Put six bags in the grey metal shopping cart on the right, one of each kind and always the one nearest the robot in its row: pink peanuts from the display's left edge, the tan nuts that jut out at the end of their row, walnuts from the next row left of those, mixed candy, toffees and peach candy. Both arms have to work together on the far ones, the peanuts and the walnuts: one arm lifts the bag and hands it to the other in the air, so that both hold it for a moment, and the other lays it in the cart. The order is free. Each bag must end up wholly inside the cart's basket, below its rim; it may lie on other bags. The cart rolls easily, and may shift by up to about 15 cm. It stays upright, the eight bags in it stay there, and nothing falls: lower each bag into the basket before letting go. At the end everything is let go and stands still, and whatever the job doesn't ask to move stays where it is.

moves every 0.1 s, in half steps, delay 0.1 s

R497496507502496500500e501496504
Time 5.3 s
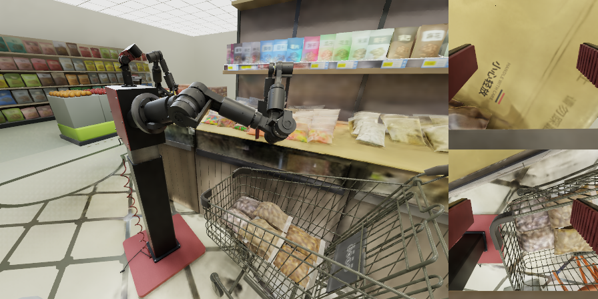C524 R556586467500600503563502422087e553553412 L402554625524596516497517402087e358533646

R484482527504484497500e503486520 L498502498
R469464549505470493500e503468536 L497502496
R457448565507460491500e505454548 L500502498
R446436572508452487500e504440554
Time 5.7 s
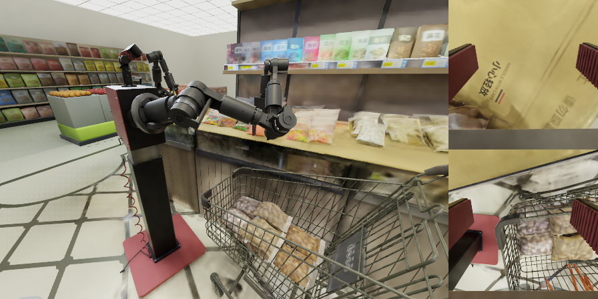C524 R552581474503600506574502433087e554549416 L402554625524596516497517402087e358533646

R438428572510446482500e502430556
R434424562507444481500e499424553
R434426550505446481500e497420547
R439436537503452481500e493424537
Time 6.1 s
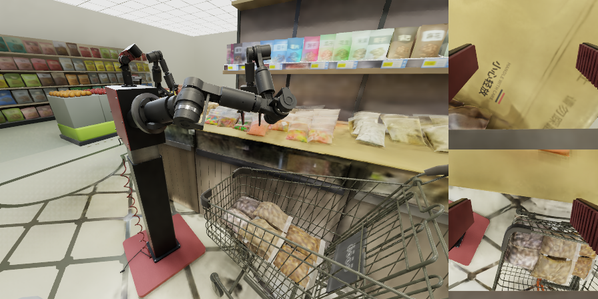C524 R537565489512598516596493472087e554533427 L402554625524596516497517402087e358533646

R449444525501460482500e492430529
R462458516502470486500e493446521
R477476507501484492500e495468511
R492490503499494496500e497486507
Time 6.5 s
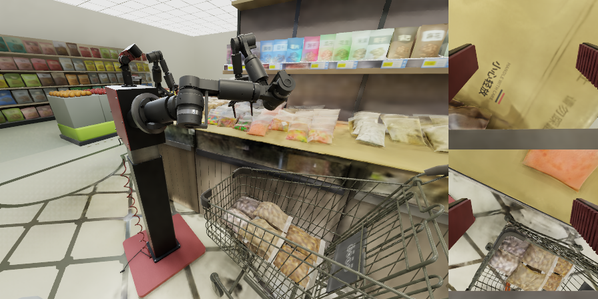C524 R530557492518596520598483492087e553523431 L402554625524596516497517402087e358533646

hold
hold
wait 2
R490502516501500504500e497500508
R466506559506504511500e490498526
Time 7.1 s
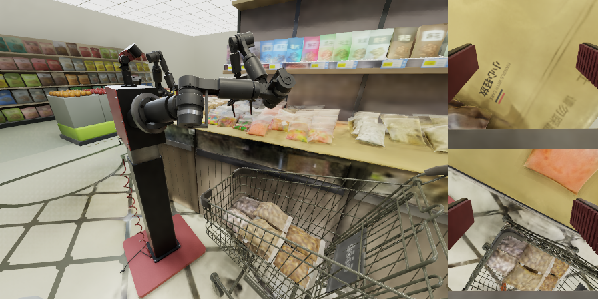C524 R529556493518596520598483494087e552521433 L402554625524596516497517402087e358533646

R439512612510506517500e478494546
R423520653515508520500e466488561
R418526675517512518500e460480570
R425532682516516512500e450472574
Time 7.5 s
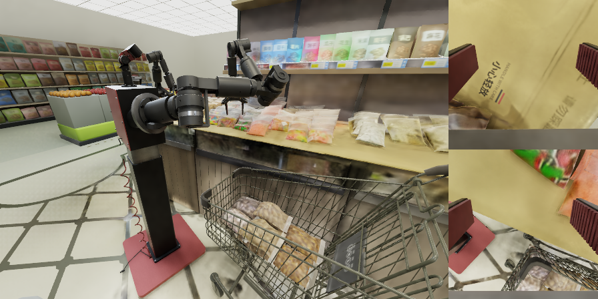C524 R516559519508596528599496487087e548519442 L402554625524596516497517402087e358533646

R442534672517516504500e447466570
R463532649516514498500e450466558
R482524614513510494500e458470544
R494514568507506495500e473480526
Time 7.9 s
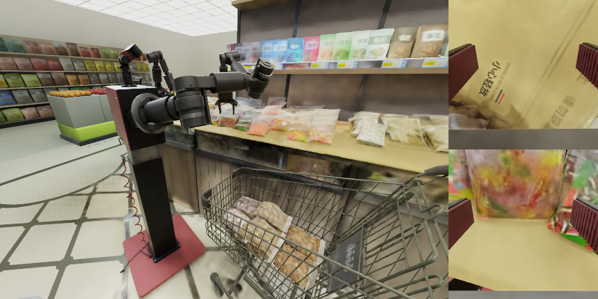C524 R506566552508592539597501476087e539513454 L402554625524596516497517402087e358533646

R498504527e488492512
R499500506
hold
hold
